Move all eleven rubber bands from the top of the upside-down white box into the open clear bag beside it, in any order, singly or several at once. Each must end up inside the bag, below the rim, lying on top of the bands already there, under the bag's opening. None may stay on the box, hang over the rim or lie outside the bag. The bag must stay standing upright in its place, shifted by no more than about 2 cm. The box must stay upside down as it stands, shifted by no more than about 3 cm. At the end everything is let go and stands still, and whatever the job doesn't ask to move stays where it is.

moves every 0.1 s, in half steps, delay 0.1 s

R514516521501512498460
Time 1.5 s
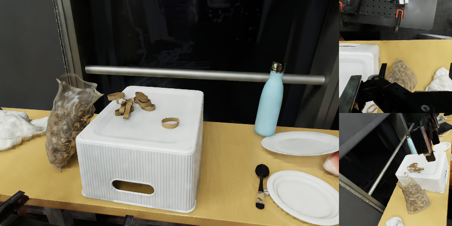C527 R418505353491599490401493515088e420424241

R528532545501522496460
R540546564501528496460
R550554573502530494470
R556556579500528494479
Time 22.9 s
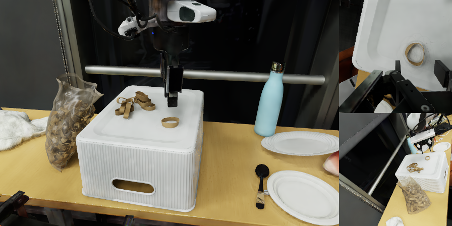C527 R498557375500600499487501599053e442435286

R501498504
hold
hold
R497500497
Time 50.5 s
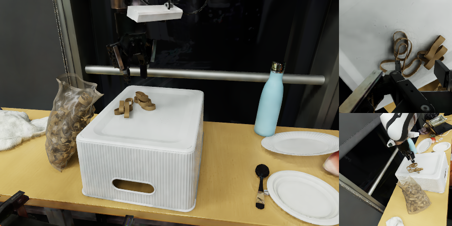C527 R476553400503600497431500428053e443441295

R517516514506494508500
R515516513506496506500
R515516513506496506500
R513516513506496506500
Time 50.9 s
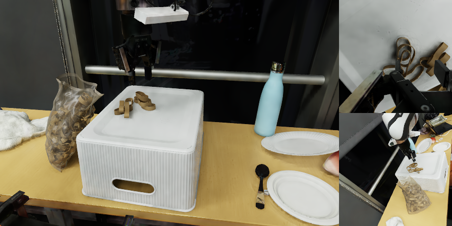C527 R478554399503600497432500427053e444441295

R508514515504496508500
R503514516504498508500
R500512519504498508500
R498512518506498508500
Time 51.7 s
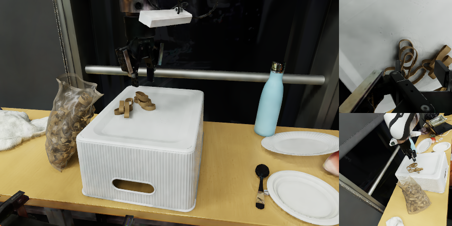C527 R479556400501600499433500426053e445442295

R501502511
R499498510
R498496508
R498496506
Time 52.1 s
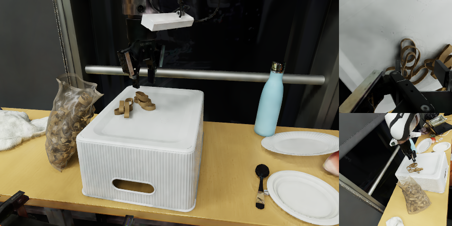C527 R480556401500600500433500426053e446442296

hold
hold
hold
hold
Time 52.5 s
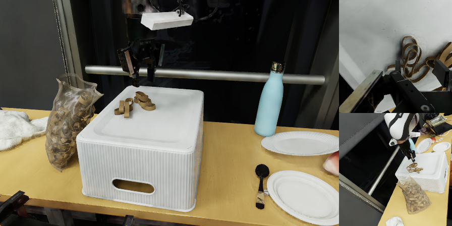C527 R480556401500600500433500426053e446443297

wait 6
R501528496498508499500
R503552497498514499500
R503568499498518499500
R506572502501520498500
R509558505503516497500
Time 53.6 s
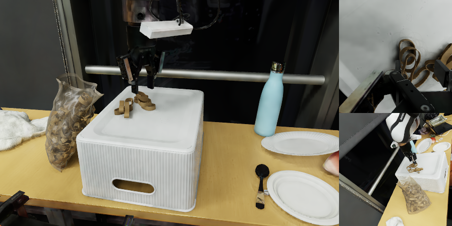C527 R479563400498600498429497430053e447445298

R511546506504512495500
R509534505504508495500
R509528505504506495500
R510524503504504495500
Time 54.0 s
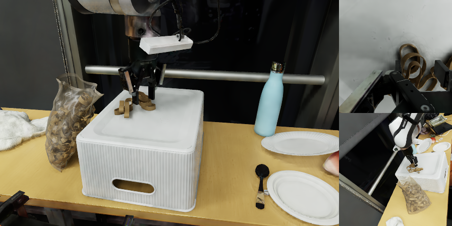C527 R479569401497600498426496432053e449448301

R510522503504504493500
R508522502504502493500
R508524502502502492500
R506522500502502494500
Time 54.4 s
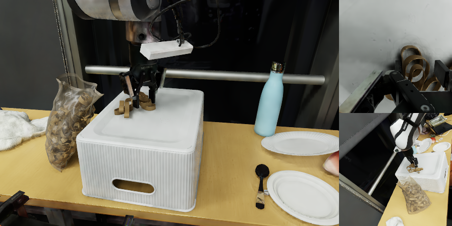C527 R479572401497600498426497433053e449449302

R508518501502502492460
R508512502502502492460
R510506503502502492460
R506508500502502492460
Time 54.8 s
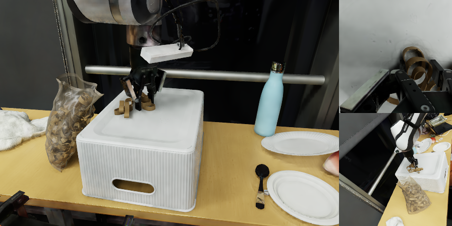C527 R480573401497600499426497433030e449450302

R505508497502502494470
R503510497500502494480
R504510495500502494486
R504510495500502494488
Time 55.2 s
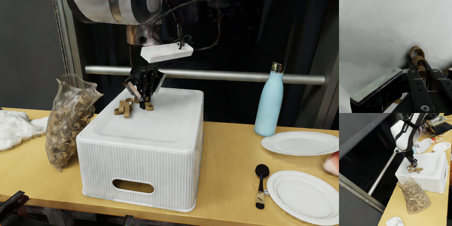C527 R480573402498600499425498433012e449450303

R502508494501500496489
R502508494501500496489
R502508494
R502508494
R502508494
R502508494
R502508494
R502508494
R502508494
R502508494
R502508494
R502508494
R502508494
R502508494
R502508494
R502508494
R502508492
R502508494
R502508494
R502494492
R502480492
R502450492
R502420494
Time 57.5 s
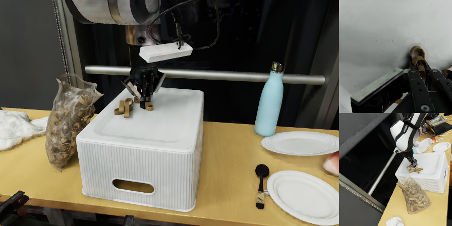C527 R480573402499600499425499434011e448449302

R498402493501514498490
R493396489498532499490
R478402489497544501490
R468412490497550501490
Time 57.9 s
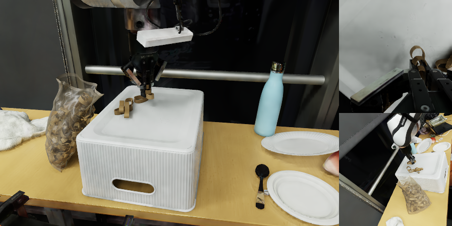C527 R480561403501600501418501443011e446445299

R452426493497554503490
R441438495499554504490
R432450497499556504490
R428460496499556504490
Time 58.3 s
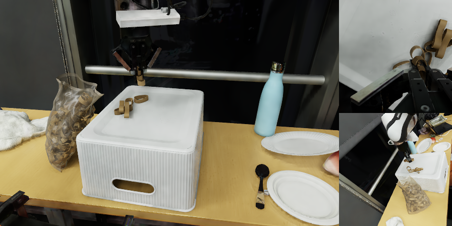C527 R474553404502600501406502467011e442442297

R425468490499556504490
R424472488498556506490
R423476484498556506490
R424476482496556505490
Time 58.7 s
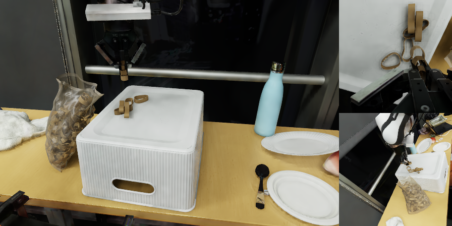C527 R463551406502600501400502494011e438441297

R424478482497556503490
R424480482497556503490
R425482480499556504490
R425484480499556504490
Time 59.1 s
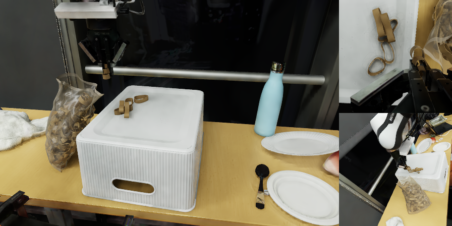C527 R452551407502600501403502522011e434440296

R427484478499556504490
R426484480499556504490
R428488483499556504490
R428490483501556504490
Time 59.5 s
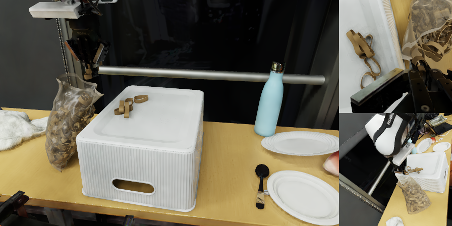C527 R441551407502600500413502549011e430439296

R432502484501556504490
R436512483501556504490
R457532484501540504490
R473546485501524504490
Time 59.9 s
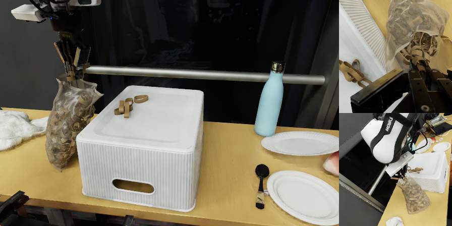C527 R431554406502600500428502570011e427439297

R487554487501512504490
R495546490501508504490
R497538491501506504490
R495528490
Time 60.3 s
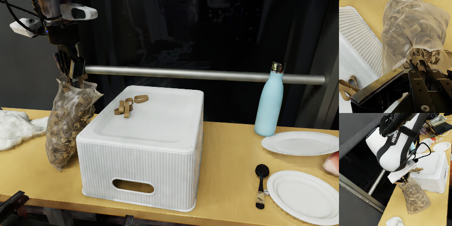C527 R431562404502600499431502573011e426440298

R494522492
R492518491
R492514491
R494508492
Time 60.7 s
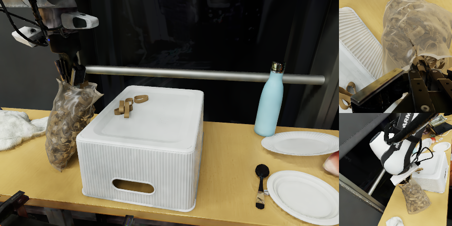C527 R431566403502600499432502573011e426441300

R494508492
R492510491
R492510491
R492508491501502503531
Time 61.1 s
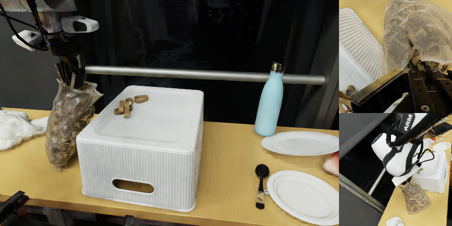C527 R431568403502600500432501573011e426442300

R494504494501502503531
R493498496501502503531
R495496496501502503521
R495496496501500503512
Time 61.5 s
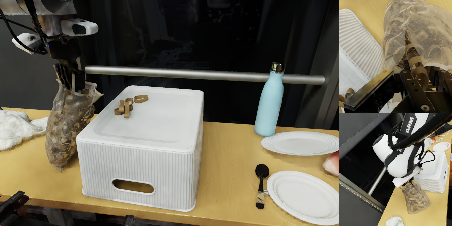C527 R430568402502600500432501573040e426442300

R497496497
R496496494
R497496495
R497494495
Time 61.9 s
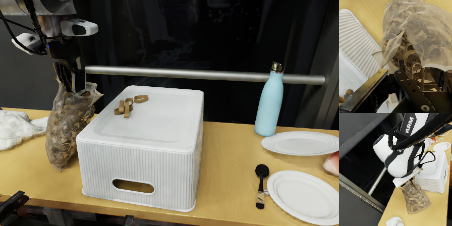C527 R430569402501600500433500574042e426442300

R499494496
R499494496
R501494496
R501496498
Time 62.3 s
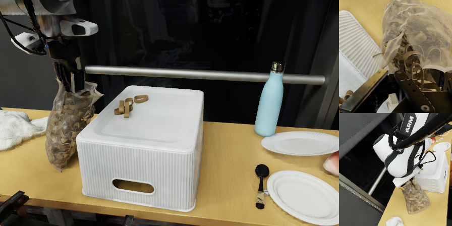C527 R430568402501600500432500574042e426441300

hold
hold
hold
hold
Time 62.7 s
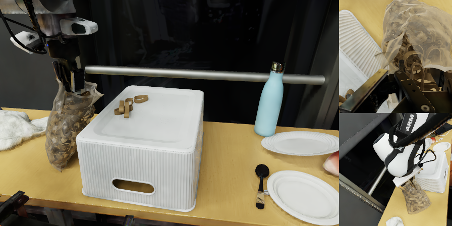C527 R430568402500600501432500573042e426441299

R501482504
R500462506
R503428511
R506402514
R532404519496502501507
R556420522496502501507
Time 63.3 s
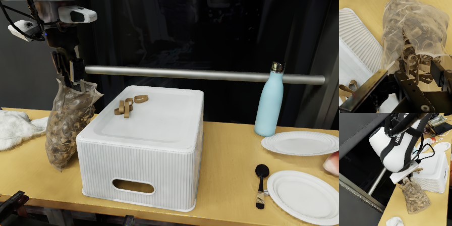C527 R431557404501600502432499573044e426439296

R576440525496504501505
R591474523494504500500
R598496523493504502500
R599512526493504502500
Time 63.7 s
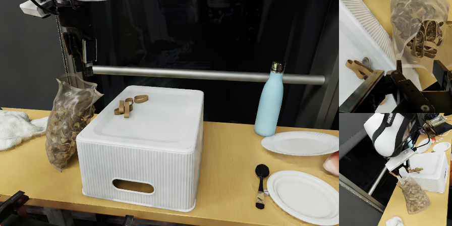C527 R443549405501600502433499574049e428438294

R576518525495502503500
R574526530
R577528534
R584530538496502501500
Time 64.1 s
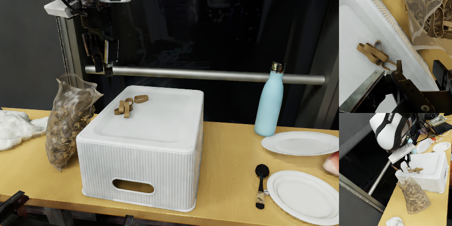C527 R454551407501600502434499575049e432440297

R575526535
R569526535495504503500
R557524531495502503500
R551522531495502503500
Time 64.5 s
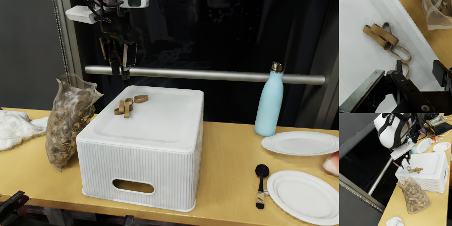C527 R465554410501600502434499576049e435443301

R546522527
R538520525
R532518523
R529516520
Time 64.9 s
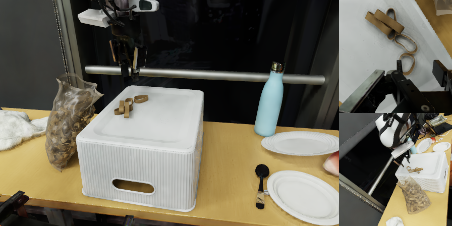C527 R470556412501600502435499576049e437446303

R527514519
R528514517
R528514517
R524512516
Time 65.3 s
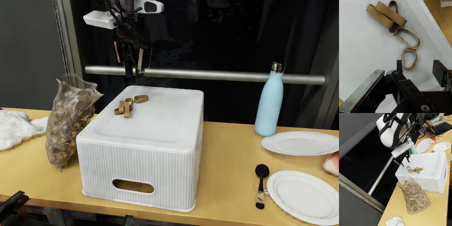C527 R473556413501600502435499576049e438447304

R518512514
R513510513
R511510512
R510508509
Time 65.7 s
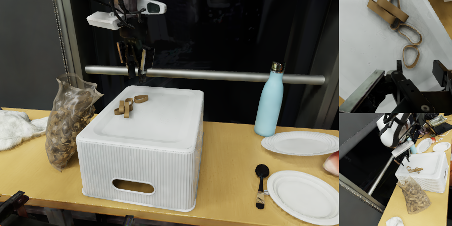C527 R474557413501600502435499576049e439449305

R510508509
R509508511
R506504513
R503500511
